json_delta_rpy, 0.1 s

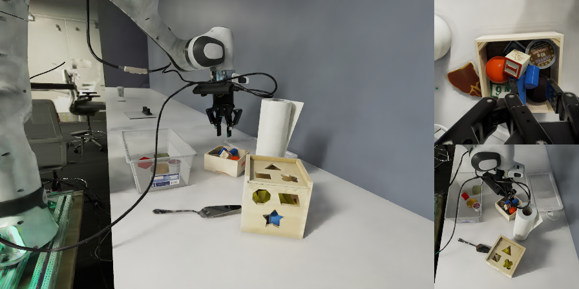R 597 57 139, 5 -7 -100, -56 83 -9, 37. Camera 217 -640 351, 43 85 -31, 90 -44 4

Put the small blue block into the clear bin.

{"arm": {"position": {"x": 1.3, "y": 2.9, "z": -0.6}, "grip": 0.42}}
